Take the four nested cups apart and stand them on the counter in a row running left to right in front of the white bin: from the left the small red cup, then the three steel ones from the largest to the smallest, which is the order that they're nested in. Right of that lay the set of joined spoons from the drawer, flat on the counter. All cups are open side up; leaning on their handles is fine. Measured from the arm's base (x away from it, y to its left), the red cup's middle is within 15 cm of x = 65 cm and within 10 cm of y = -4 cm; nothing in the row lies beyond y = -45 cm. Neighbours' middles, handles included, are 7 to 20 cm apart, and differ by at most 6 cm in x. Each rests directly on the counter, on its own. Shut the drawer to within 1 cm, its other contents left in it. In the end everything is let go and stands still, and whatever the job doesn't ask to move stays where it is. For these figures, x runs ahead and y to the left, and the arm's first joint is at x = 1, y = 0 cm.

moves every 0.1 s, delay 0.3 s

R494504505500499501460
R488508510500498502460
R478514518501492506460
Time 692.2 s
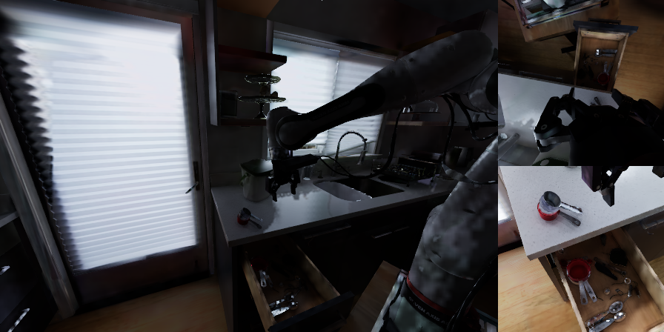C516 R534582401515599498411512457089e616485331

R471519524502487510460
R469521528503483513460
R470522528502481514465
R471522526502481515476
R472522524502481515487
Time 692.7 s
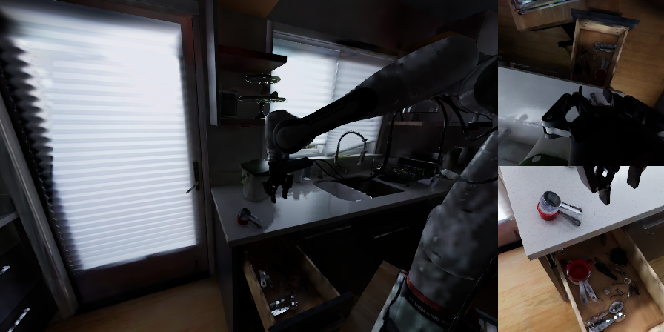C516 R528585406508600501413508451050e614485334

R472521523502480515500
R472521522503480515500
R472521522503480516500
R472521523503480516500
R473521522503481515500
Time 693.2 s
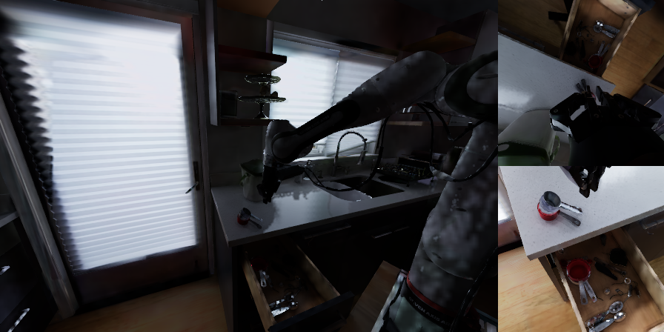C516 R516592416490599505427496432021e610486341

R475519521503482514500
R479515517503486511500
R481512516502489508500
R483508515502492506500
R484506514502494505500
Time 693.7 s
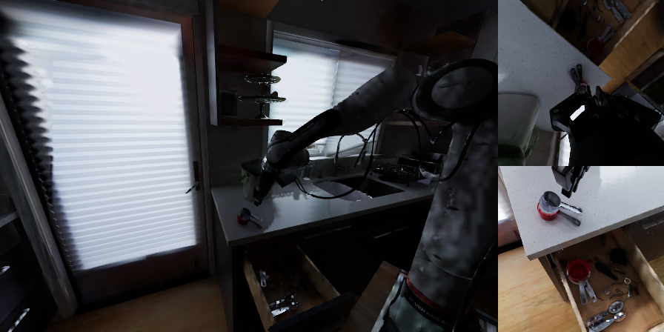C516 R507600424470595504446486417021e605488348

R486505513501495504500
R488505512501496504500
R489505511501497504500
R490504511501497504500
R491504510501497503500
